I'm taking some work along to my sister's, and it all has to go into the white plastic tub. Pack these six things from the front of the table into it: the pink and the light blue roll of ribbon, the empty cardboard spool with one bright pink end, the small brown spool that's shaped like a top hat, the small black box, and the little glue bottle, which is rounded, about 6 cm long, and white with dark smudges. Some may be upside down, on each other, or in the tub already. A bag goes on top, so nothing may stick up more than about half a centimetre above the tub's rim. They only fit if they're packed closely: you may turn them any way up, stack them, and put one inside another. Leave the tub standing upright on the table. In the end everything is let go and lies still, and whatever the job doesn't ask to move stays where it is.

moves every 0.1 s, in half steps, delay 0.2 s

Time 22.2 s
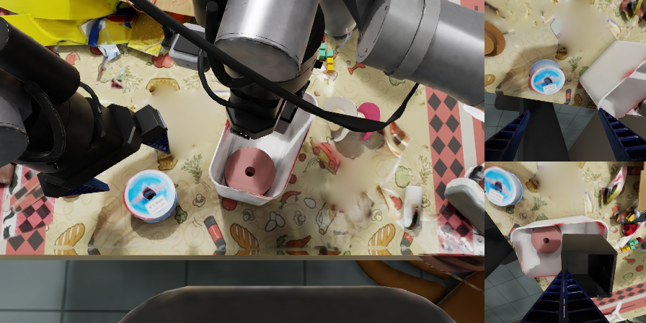C576 R513669308498600500539501592004e569602284 L473677292533594502584470545092e393609260

Re504466502 L503544488497494530500e561530540
Re506460501 L502532492496496522500e545524526
R506496507 L500528496498498513500
L497526501
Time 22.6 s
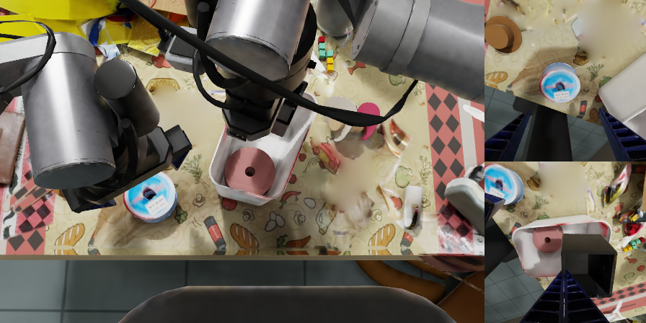C576 R513669307500600499539501592004e567599284 L474687289507600500587494550092e406614270

L498524499
Re503470499 L500520500499498502500
Re503466499 L501516498
R505498504 L501514498498500504500
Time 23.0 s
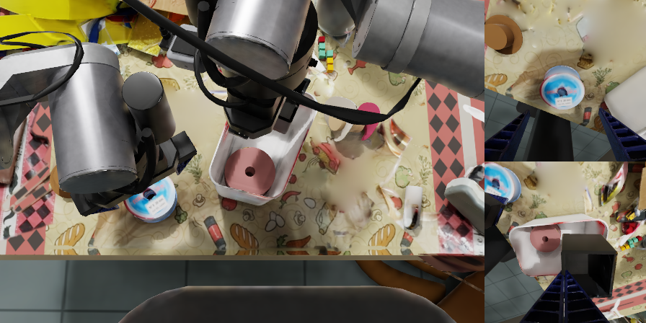C576 R513669307500600499539501592004e567597284 L474692289503600500586498550092e410617271

L498514499
L497512501
L499512502501498503500
Re501478498 L500510500
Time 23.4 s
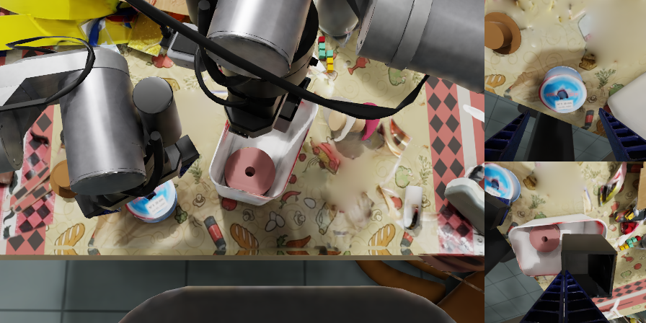C576 R513669308500600500539500592004e568594284 L474694288501600500587499550092e411618272

Re501480498 L498506499
hold
hold
hold
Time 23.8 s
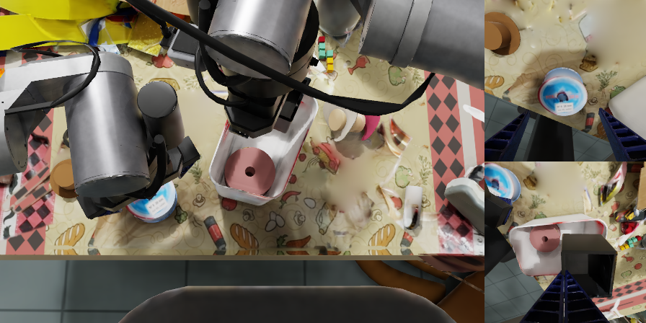C576 R513669308500600500539500592004e568592284 L475696288500600500586500551092e412619272

hold
hold
hold
hold
hold
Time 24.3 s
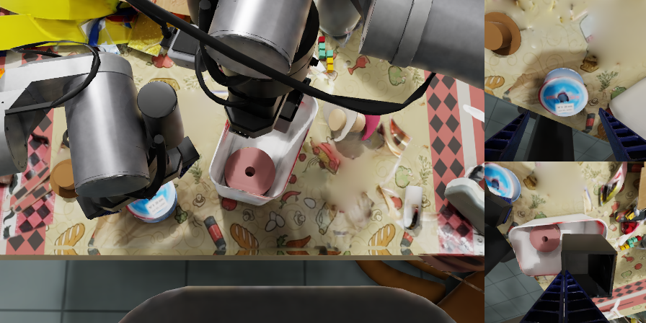C576 R513669308500600499539500592004e568592284 L474696288500600500586500551092e412619272

L500522500
L500542500
L500544496
L499538497
L500520500500500500460
